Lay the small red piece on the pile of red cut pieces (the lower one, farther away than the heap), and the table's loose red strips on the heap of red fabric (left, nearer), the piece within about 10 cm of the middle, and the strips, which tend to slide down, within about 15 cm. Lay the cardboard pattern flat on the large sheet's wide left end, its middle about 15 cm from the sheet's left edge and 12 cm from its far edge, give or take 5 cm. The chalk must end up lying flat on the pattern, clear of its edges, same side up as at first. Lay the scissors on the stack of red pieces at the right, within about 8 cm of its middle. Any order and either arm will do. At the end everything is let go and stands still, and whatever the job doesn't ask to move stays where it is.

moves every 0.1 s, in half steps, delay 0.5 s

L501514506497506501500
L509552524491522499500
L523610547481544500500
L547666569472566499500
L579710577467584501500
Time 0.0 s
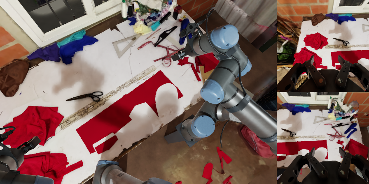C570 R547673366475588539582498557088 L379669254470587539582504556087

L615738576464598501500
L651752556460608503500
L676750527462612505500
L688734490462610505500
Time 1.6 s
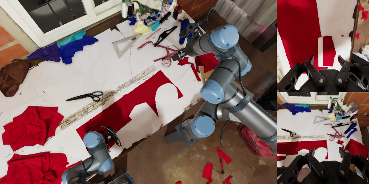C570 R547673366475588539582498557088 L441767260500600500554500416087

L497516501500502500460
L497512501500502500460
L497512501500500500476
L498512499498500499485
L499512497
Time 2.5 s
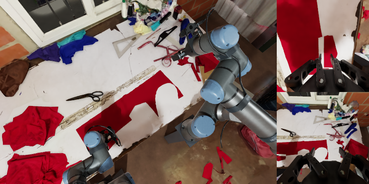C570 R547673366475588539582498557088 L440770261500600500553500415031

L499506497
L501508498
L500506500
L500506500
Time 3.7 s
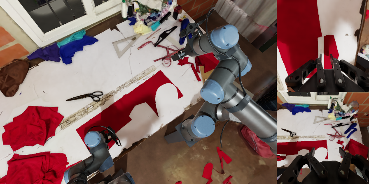C570 R547673366475588539582498557088 L440774261500600500553500415032

L501506498
L501504498
hold
hold
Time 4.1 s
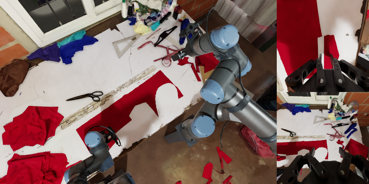C570 R547673366475588539582498557088 L440774261500600500553500415032

hold
hold
L500500500500500500468
L500500500500500500468
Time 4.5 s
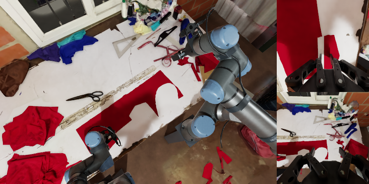C570 R547673366475588539582498557088 L440775260500600499553500415032

L500500500500500500468
L500502500500500500483
L500502500500500500491
L501500498500500500491
L501500498500500500491
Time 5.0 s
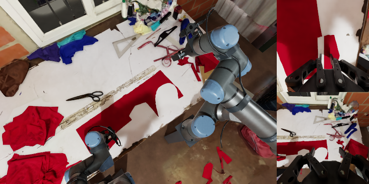C570 R547673366475588539582498557088 L440775261500600499553500415016

hold
hold
hold
hold
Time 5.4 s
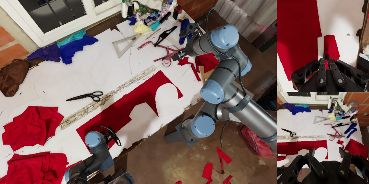C570 R547673366475588539582498557088 L440775261500600499553500415008

L500488500
L500476500
L499466502
L498468503
L498468503
L498468503
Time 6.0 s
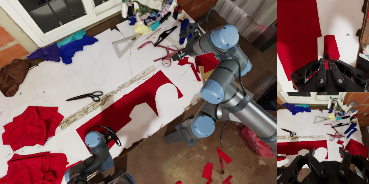C570 R547673366475588539582498557088 L440775260500600499553499415008

L499466502
L499466502
L499478502
L499490502
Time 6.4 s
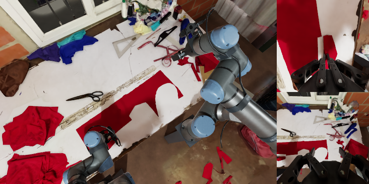C570 R547673366475588539582498557088 L440769260500600499553499415008

hold
hold
L490494508502498501491
L466482528502492501491
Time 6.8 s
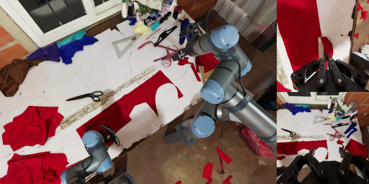C570 R547673366475588539582498557088 L440764260500600499553499415008

L429466557500484500491
L389454580500476500491
L352446594500468500491
L317442598500462500491
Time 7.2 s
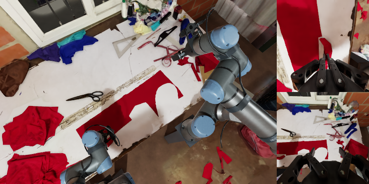C570 R547673366475588539582498557088 L440764260500600499553499415008

L284442597500460500491
L260448584500458500491
L242456566500456500491
L237466541500454500491
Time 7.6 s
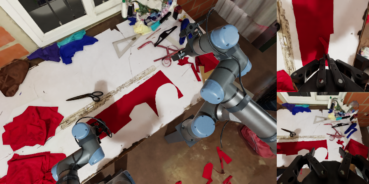C570 R547673366475588539582498557088 L422756273500600500564500423008

L241478518500456500491
L255486496500460500491
L280494479500464500491
L317500469500470500491
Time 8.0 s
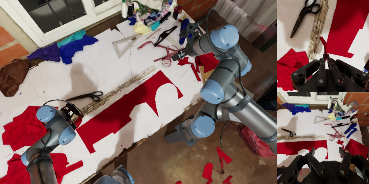C570 R547673366475588539582498557088 L380747289500600500582500443008

L361502470500478500491
L414502479498486499491
L464502489
L490502496
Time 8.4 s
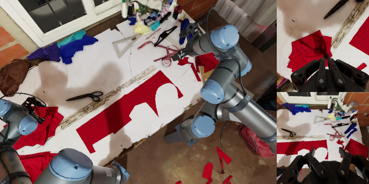C570 R547673366475588539582498557088 L335743290500600500594500466008

hold
hold
hold
hold
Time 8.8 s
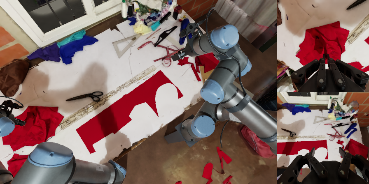C570 R547673366475588539582498557088 L317744286500600499597500476008

hold
L483538504
L456610510
L448640512
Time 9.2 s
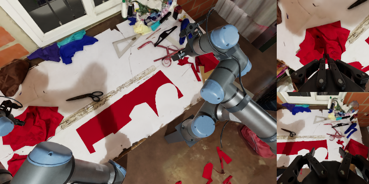C570 R547673366475588539582498557088 L317744286500600499597500476008

L468592506
L492526502
hold
hold
hold
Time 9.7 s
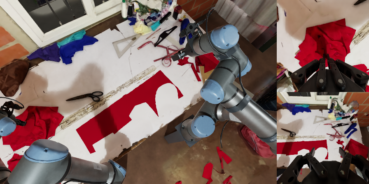C570 R547673366475588539582498557088 L311759287500600499597500476008

hold
hold
L500498500502500501536
L500500500502500501536
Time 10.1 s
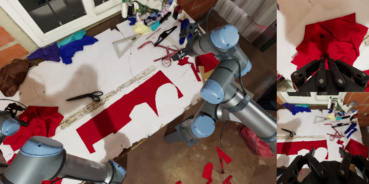C570 R547673366475588539582498557088 L309763287500600499597500476008

L500500500500500500536
L500500500500500500526
L500500500500500500513
hold
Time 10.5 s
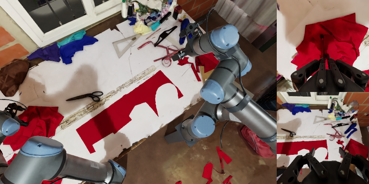C570 R547673366475588539582498557088 L309762287500600499597500476008

hold
hold
hold
hold
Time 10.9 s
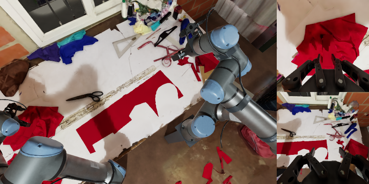C570 R547673366475588539582498557088 L309762287500600500597500476044

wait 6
L501488503
L507452511503500502500
L517396522507500507500
L530336531513500513500
L550292533516500517500
L574258532519498519500
L599234526521498520500
L628220514522500521500
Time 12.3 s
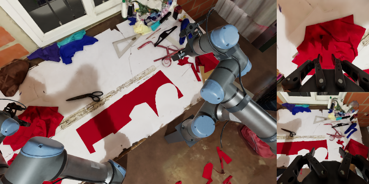C570 R547673366475588539582498557088 L311755289499600502597501476044

L588318505515500514500
L607322494518500513500
L635306480519500514500
L622326482518502513500
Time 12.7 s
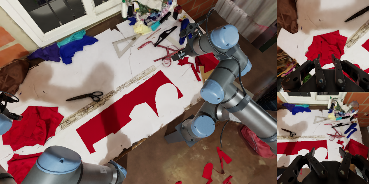C570 R547673366475588539582498557088 L323715294488599512597514478044

L628340471518502513500
L650342456520502513500
L708298431525502516500
L696332427524502515500
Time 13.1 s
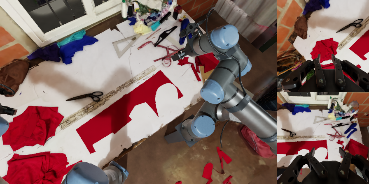C570 R547673366475588539582498557088 L345677294479595524595526480044

L679366428520502513500
L650398433520502510500
L614428446515502507500
L572458464510502504500
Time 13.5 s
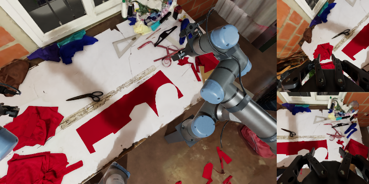C570 R547673366475588539582498557088 L373646286471589536592537483044

L531482484
L509494496
hold
hold
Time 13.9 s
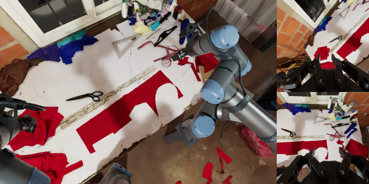C570 R547673366475588539582498557088 L403625273466581547589545487044

hold
hold
hold
hold
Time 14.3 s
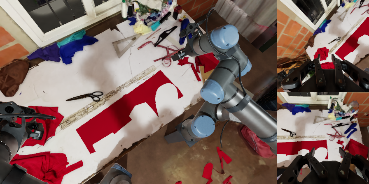C570 R547673367475588539582498557088 L405623272466581548588545487044

hold
R500504504
R498516518499496494500
R500534538498494487500
R504554559497490482500
R511570577497486479500
R521594591491482476500
R535612599488480474500
R551630604485480474500
R569644604484478476500
R587658599481476477500
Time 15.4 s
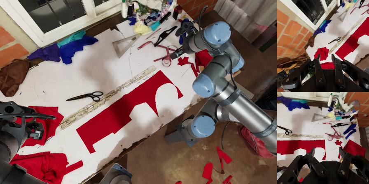C570 R547681376481591537578491562088 L405623272466581548588545487044

R602664587479474480500
R612668574479474485500
R620668558479476489500
R621662540479478492500
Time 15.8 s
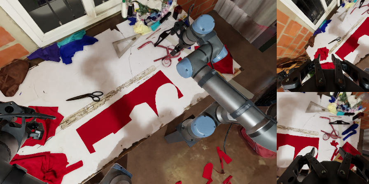C570 R556703395492596527567485572088 L405623272466581548588545487044

R616650522480480495500
R604632511482482498500
R589612501486484500500
R566584496490488501500
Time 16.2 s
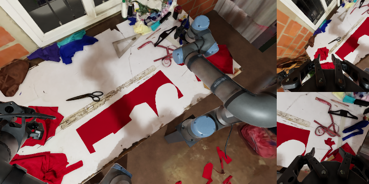C570 R575733409499599514553488584088 L405623272466581548588545487044

R541552495493492500500
R517524496
R506508499
hold
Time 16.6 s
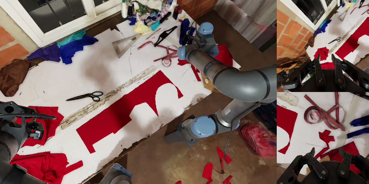C570 R595758412500600503543497590088 L405623272466581548588545487044

hold
hold
hold
R497510501500502500477
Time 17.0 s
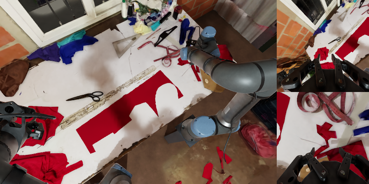C570 R600765411500600500539500592088 L405623272466581548588545487044

R496518500500502500477
R494520499500502500478
R494520499500500500494
R494520499
R495520497
R495514497
